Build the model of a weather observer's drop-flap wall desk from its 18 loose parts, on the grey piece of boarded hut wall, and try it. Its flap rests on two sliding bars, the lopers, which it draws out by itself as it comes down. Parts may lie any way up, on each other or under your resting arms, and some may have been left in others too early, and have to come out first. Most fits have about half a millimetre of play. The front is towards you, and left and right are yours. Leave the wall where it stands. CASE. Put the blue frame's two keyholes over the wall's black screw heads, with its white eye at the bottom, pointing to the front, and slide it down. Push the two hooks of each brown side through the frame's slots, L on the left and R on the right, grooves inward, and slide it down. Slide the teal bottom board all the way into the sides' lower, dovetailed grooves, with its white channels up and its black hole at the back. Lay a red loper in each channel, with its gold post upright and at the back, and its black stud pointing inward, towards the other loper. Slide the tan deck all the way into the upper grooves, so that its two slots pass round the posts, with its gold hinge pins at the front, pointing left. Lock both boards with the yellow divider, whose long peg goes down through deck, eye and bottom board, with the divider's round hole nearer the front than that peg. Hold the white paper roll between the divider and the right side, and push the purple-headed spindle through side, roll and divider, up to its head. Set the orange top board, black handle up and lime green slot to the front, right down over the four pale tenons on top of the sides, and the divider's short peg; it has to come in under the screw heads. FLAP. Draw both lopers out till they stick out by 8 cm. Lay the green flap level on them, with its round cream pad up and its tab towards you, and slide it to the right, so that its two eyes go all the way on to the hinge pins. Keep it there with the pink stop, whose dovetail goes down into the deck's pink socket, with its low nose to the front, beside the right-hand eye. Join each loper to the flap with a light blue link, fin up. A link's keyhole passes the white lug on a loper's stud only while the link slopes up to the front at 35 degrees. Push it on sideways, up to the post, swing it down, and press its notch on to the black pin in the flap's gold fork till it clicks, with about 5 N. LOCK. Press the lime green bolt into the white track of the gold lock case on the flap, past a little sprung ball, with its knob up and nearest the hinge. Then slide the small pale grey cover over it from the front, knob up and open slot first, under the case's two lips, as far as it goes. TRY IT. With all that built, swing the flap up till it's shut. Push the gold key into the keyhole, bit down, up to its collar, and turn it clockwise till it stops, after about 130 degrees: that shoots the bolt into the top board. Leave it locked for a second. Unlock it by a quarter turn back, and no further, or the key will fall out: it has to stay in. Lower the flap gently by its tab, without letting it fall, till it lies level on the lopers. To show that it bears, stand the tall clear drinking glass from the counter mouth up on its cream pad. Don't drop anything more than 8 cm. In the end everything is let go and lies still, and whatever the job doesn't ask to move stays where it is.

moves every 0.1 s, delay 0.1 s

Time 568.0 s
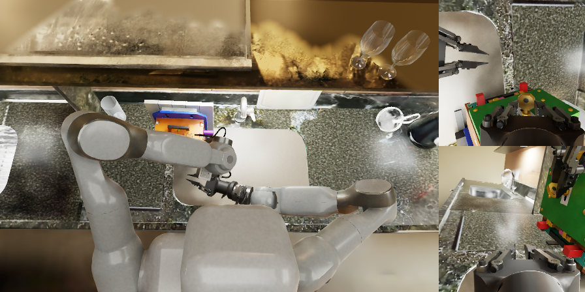C570 R471781322409525532528484595018e620718285 L464758338450582527416447506028e434637309

L501500504498500486490
L501500503499500489490
L501500503500500489490
L502500502499500484490
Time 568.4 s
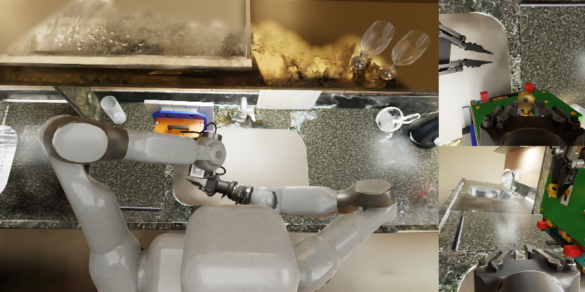C570 R471781322409525532528484595018e620718285 L464758338462589525409459507028e422637306

L502500502499500481490
L502499503500500481490e450506477
L502499503500499482490e452509476
L501499503500499482490
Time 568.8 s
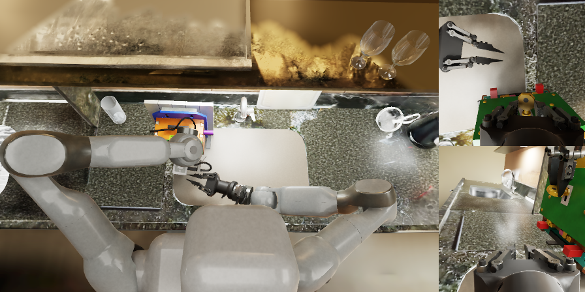C570 R471781322409525532528484595018e620718285 L464758338486596523402484508028e403640298

L502499503500500481490
L502499502500500481490
L502499503499499481490
L502499503499499481490
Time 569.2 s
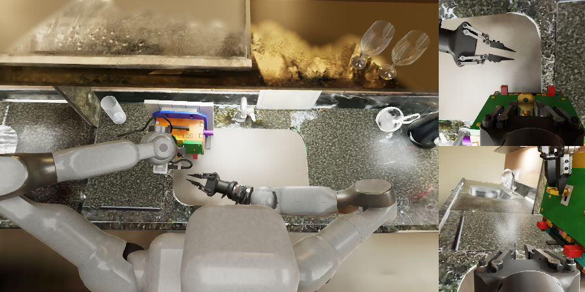C570 R471781322409525532528484595018e620718285 L465759338512597522401510508028e383650287

L501498503500499481490
L501498503500499482490
L501499503499498482490
L501499503499498481490
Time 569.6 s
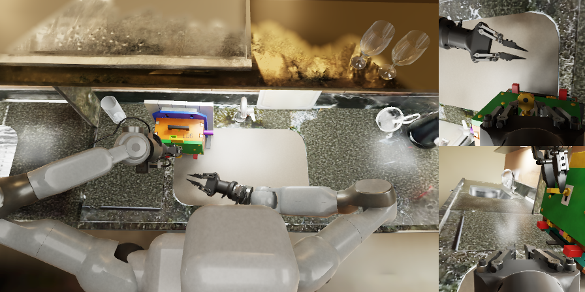C570 R471781322409525532528484595018e620718285 L465758338537591521407536508028e368664274

L500498503499499481490
L500498503499499482490
L500498503499498482490
L500498503499498481490
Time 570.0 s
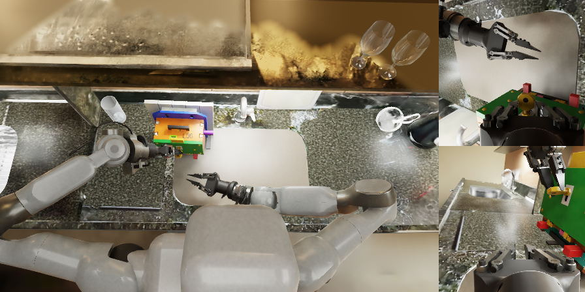C570 R471781322409525532528484595018e620718285 L466758338559578519419559507028e360678262

L500498503498498481490
L500498503498499482490e496514486
L499499503499499482490
L499499502499498482490
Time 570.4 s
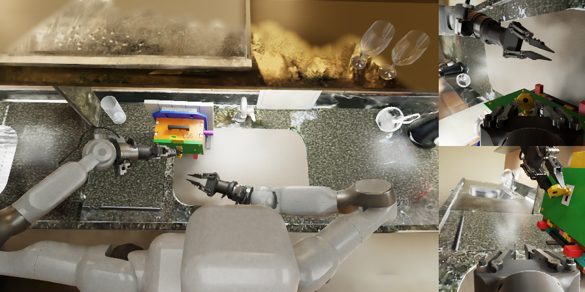C570 R471781322409525532528484595018e620718285 L467758338578560518438578505028e358686254

L498499502499498490490
L498499502500499497490
L499499502
L499499502
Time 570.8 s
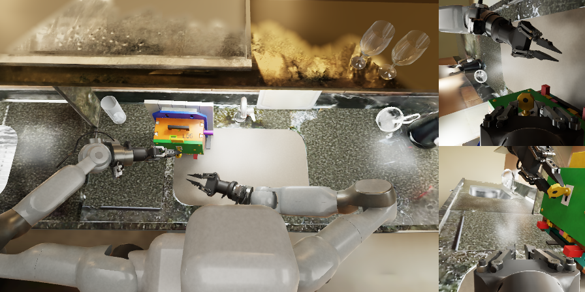C570 R471781322409525532528484595018e620718285 L467758338584551518448585504028e357688252

L499499502
L499499502
L499499502
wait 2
L500499501500499500514
L500499501500499500510
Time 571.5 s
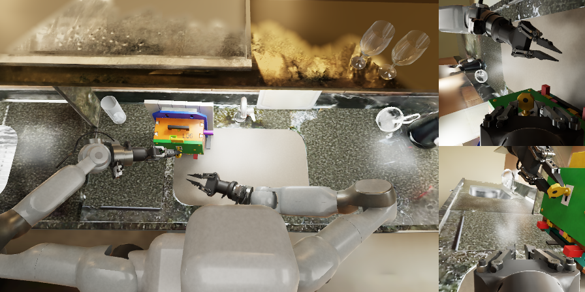C570 R471781322409525532528484595018e620718285 L467758338584550519448585504029e357688252

L501499500500500500507
L502499499
L501499499
L501499499
L497497498
L492494497
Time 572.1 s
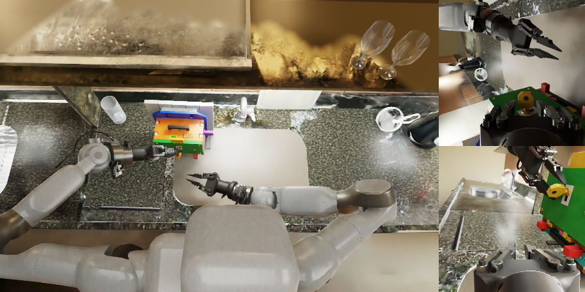C570 R471781322409525532528484595018e620718285 L466758338584550519448585504038e357689251

L483489496
L477486495
L485490499
L496496501
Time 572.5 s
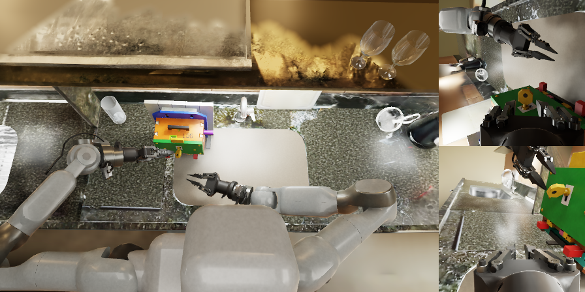C570 R471781322409525532528484595018e620718285 L460753336584550520448585504038e356694243

hold
L499501498
L499501498
L499501498
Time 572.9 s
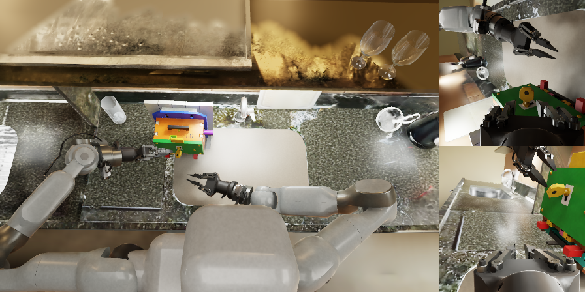C570 R471781322409525532528484595018e620718285 L459753337584550520448585504038e356695242

hold
hold
hold
L499502499501500501500e500502497
L496506498504500503500e500505491
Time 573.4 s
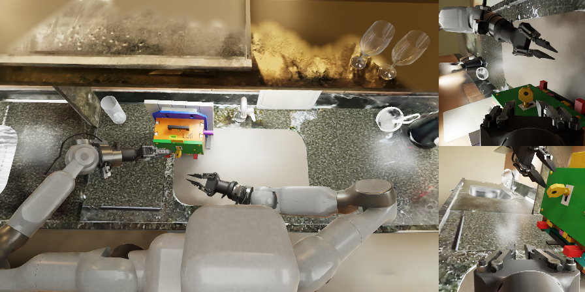C570 R471781322409525532528484595018e620718285 L459753336584551520448585504038e356696240

L492510497508499507500e501509483
L488511496511498509500e502512476
L483511496513498511500e503513470
L478511498514498514500e505512467
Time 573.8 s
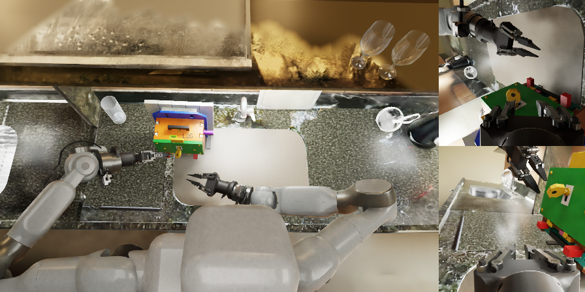C570 R471781322409525532528484595018e620718285 L454758336577557528438577513038e357699234

L474508500516497515500e506510465
L472503501516496515500e508507463
L472500500514496515500e509504466
L475497501513496514500e508502471
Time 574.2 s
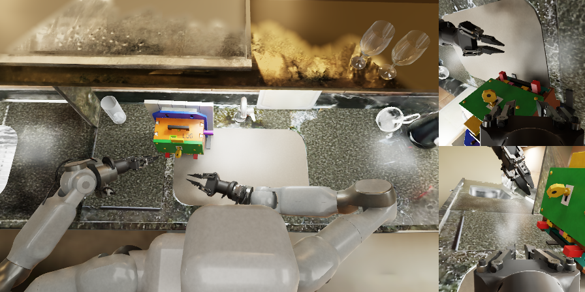C570 R471781322409525532528484595018e620718285 L442761336561565545421556525038e360703220

L480496500510497511500e507501477
L488497499505499507500e504500487
L496498500502499502500e501499496
hold
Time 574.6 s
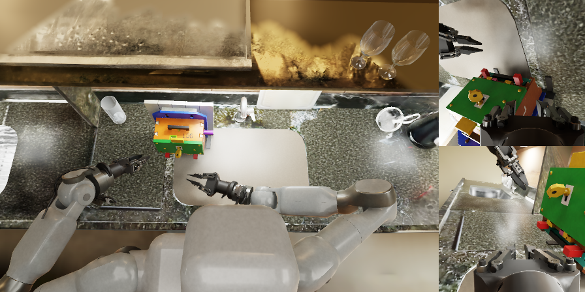C570 R471781322409525532528484595018e620718285 L435760336550567555414542528038e362704211

hold
hold
hold
L485504511502499504500e498495505
L449514534505497513500e493486517
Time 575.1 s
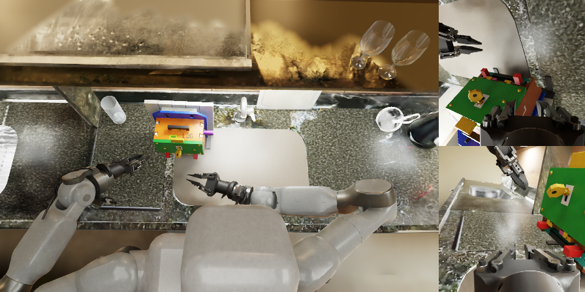C570 R471781322409525532528484595018e620718285 L434761337549567556413541527038e362703212

L413522558508495521500e489479531
L398523567510496525500e489479539
L410519559509499523500e491484539
L442513538505500515500e495491528
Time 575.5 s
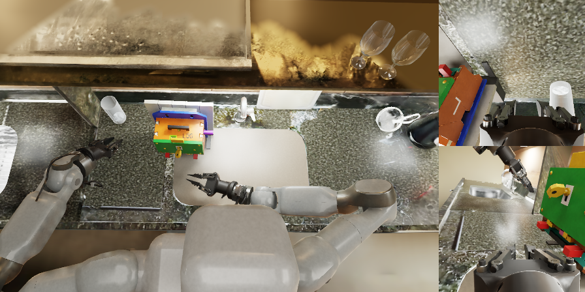C570 R471781322409525532528484595018e620718285 L401768359526570566404509528038e358696223

L475507515501500506500e498497512
L495502503
hold
hold
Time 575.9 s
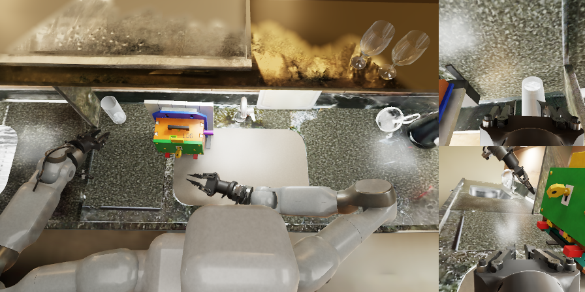C570 R471781322409525532528484595018e620718285 L391770365519571568404500528038e357694229

hold
L502500516500500500539
L503500531500500500539
L502500529500500500527
L499500529500500500509
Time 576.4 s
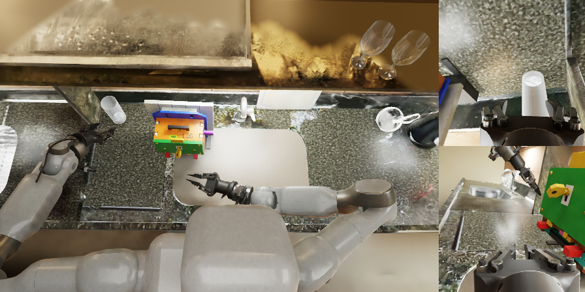C570 R471781322409525532528484595018e620718285 L392770372520571568404500529072e357694237

L499500530
L500499528
L498498516
L499498513
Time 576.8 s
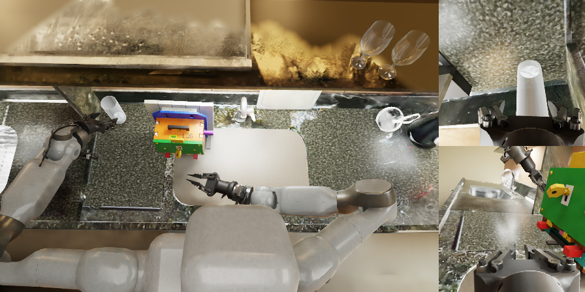C570 R471781322409525532528484595018e620718285 L392770383520571567404500529077e357694247

L500499514
L501499515
L500499512
L500499510
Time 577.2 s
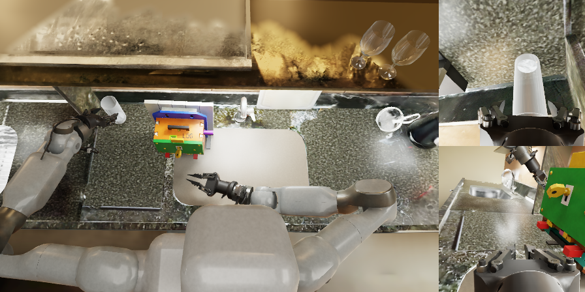C570 R471781322409525532528484595018e620718285 L392770388520571567404500529077e357694252

L500499508
L500498506
L500498505
L501499506
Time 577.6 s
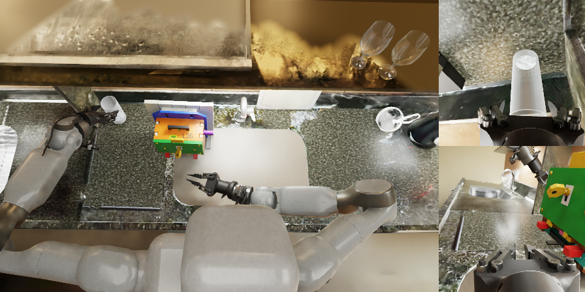C570 R471781322409525532528484595018e620718285 L392770391520571568404500529077e357694255

L501499506
L500499505
L500499503
hold
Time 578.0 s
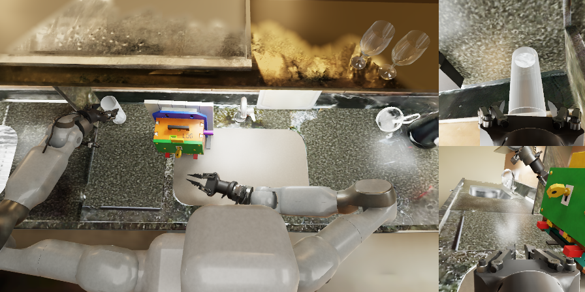C570 R471781322409525532528484595018e621717285 L392770393520571568404500529077e358694257

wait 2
R504481507497498499500
R508461513495495498500
R510444521498495501500
R511443521499496502500
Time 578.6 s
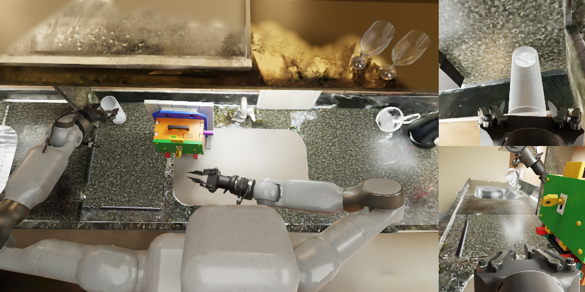C570 R472772324407528525523490597018e623711284 L392770393520571568404500529077e358694257

R511446519499496503500
R510445519499496505500
R509449524499496506500
R508451528499495507500
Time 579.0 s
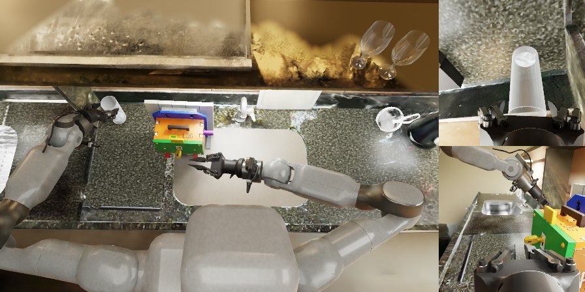C570 R475751329404524516516495599018e627702280 L392770393520571568404500529077e358694257

R505470524500496505500
R501489517
R498499509499498501500
R498498507499498502500
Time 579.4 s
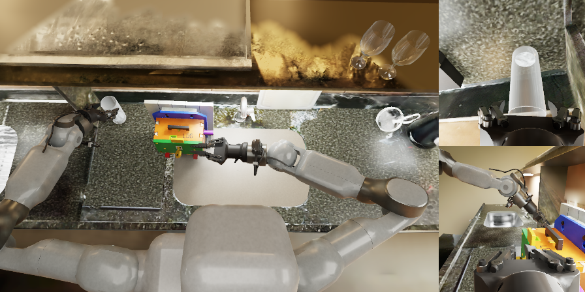C570 R476741337402518511511497599018e627700281 L392770393520571568404500529077e358694257

R499499508
R499499506499499501500
R499499505499498501500
R499499506499498501500
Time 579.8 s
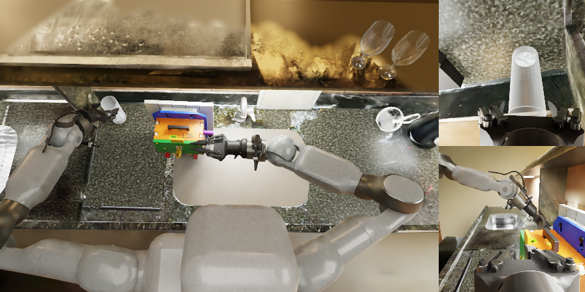C570 R476741340402517509509499600018e625700284 L392770393520571568404500529077e358694257

R499499505
R499499505500499501500
R499499504500499502500
R499499505499499502500
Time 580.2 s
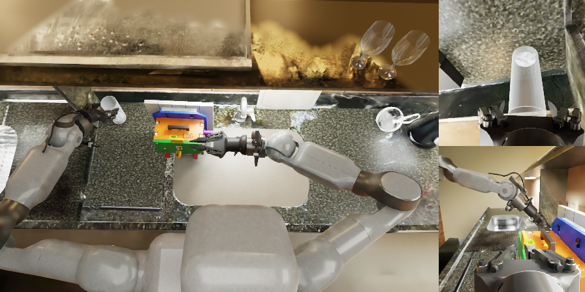C570 R476740342401515507507499600018e624700285 L392770393520571568404500529077e358694257

R499500505
R499499505499499501500
R499499504
R499499505500499501500
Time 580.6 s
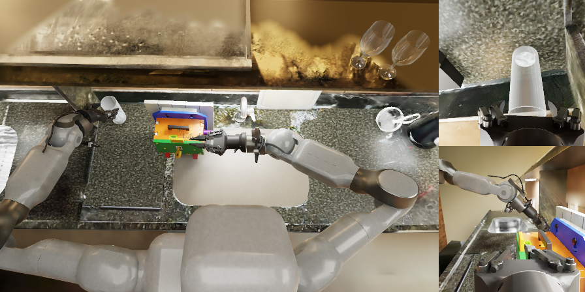C570 R475740343401514506506501600018e623701287 L392770393520571568404500529077e358694257

R499499504
R499500502
hold
hold
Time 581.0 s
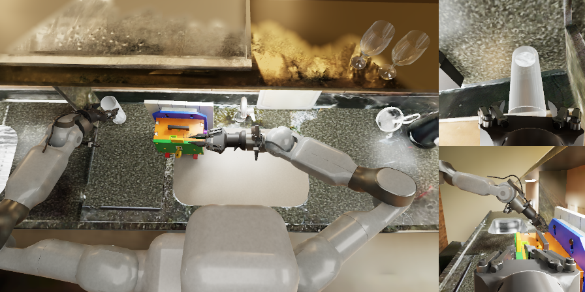C570 R475740345401513505505501600018e622701288 L392770393520571568404500529077e358694257

hold
R496499500499499500500
R493499501
R492500501499499500500
R493500501
R493501501
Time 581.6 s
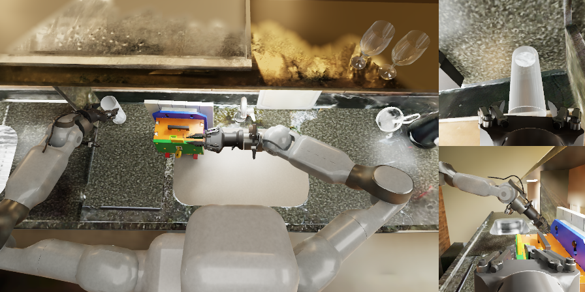C570 R473740345401513503504502600018e621702290 L392770393520571568404500529077e358694257

R494501501
R495501500
R495501501
R495502501
